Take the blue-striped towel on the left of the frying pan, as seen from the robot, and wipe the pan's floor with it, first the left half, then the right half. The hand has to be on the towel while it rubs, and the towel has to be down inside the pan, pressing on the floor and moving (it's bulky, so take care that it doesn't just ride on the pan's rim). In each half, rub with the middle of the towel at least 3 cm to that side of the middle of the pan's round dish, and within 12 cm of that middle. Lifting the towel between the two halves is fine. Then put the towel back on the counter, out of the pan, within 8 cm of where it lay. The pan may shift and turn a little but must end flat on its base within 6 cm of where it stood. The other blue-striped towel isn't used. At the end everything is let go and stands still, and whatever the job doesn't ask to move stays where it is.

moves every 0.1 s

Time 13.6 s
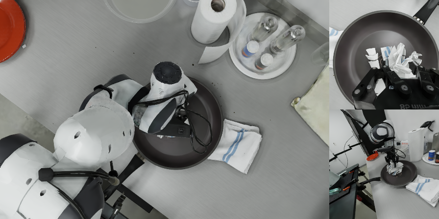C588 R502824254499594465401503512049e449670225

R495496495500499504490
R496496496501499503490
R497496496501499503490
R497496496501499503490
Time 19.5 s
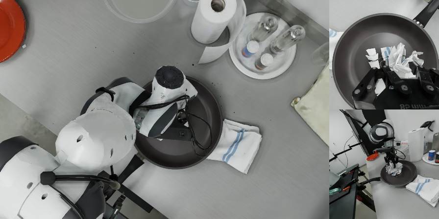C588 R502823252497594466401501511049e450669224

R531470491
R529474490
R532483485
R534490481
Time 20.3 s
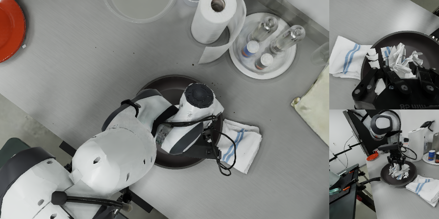C588 R519817239497594466401501512049e456667218

R513530487
R501526487
R491519485
R485512487
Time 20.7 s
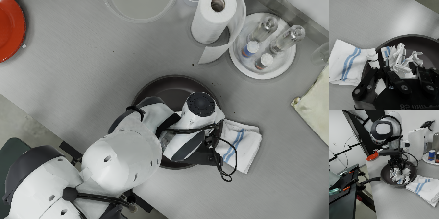C588 R520822234497594466401501511049e458670218

R483509489
R489506500
R494505508
R503504519
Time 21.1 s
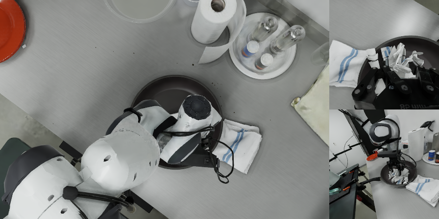C588 R519824234498594466401501510049e458670219

R511504528
R517504531
R521506531
R516507520
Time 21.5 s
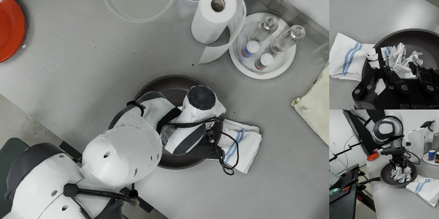C588 R523823240499594466400502509049e458672220

R511507509500502502490
R500507494500503503490
R493506484501503502490
R485505478501502502490
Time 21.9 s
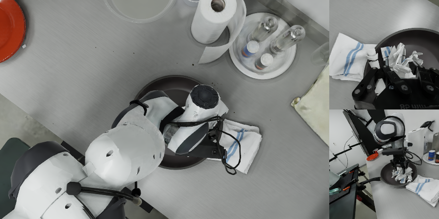C588 R524824238498594465400502510049e459673220

R478504474
R476503477
R476502481
R483502494
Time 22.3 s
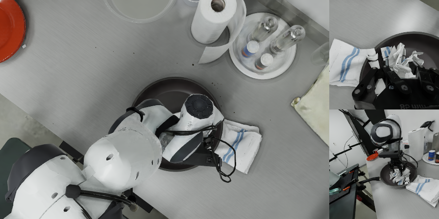C588 R520825234498594466401502510049e459671219

R489503506
R500503518
R507503527
R508504526
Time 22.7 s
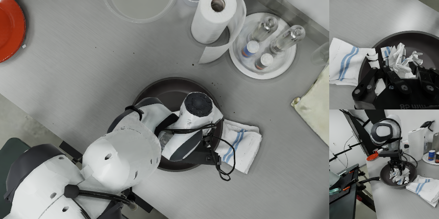C588 R520824236498594466400501510049e458671219

R513505527
R515507524
R513507520
R509507512500502502490
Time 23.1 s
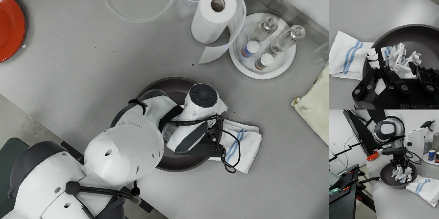C588 R524824240499594465400502509049e459673220

R505507505500503502490
R501506499501503502490
R499506497501503502490
R497505495501503502490
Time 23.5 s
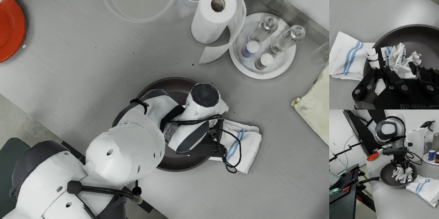C588 R524824239498594465400502509049e460674221

R495505494501502502490
R494505493
R493504492
R492504492
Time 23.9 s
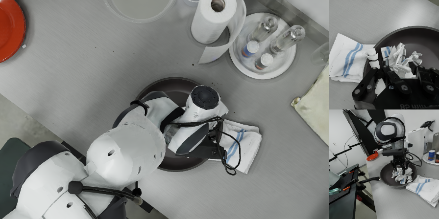C588 R524825238498593465400502510049e460674220

R492503493
R493502493
R493502494
R493502494
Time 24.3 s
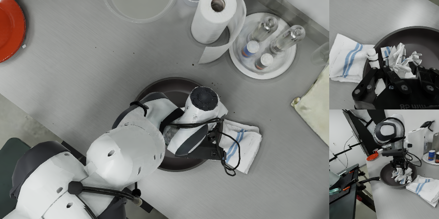C588 R523825238498594465400502510049e460674220

R493502494
R493502494
R494502495
R495502497
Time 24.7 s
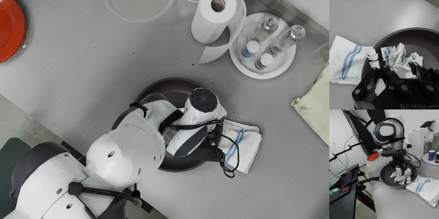C588 R522825236497593465401501510049e460673220

R497501499
R499501502
R501500504
R501499504
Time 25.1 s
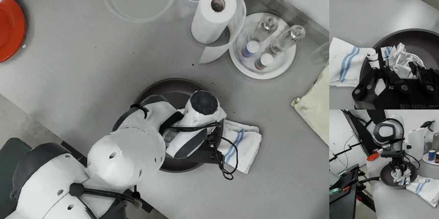C588 R522825235496594465401500511049e460673220

R501499504
R501499504
R501499504
R501499504
R501499504
R501499504
R501499503
R501499503
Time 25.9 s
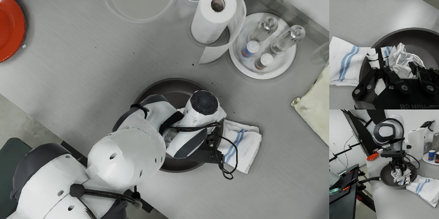C588 R521825236496594466401500511049e460673219

R502500502
R502500501
hold
hold
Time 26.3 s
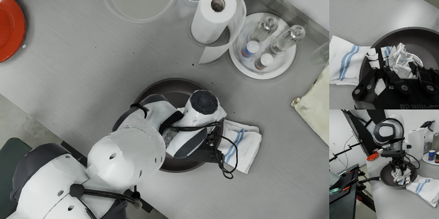C588 R522825237496594466401500511049e460673219

hold
hold
hold
hold
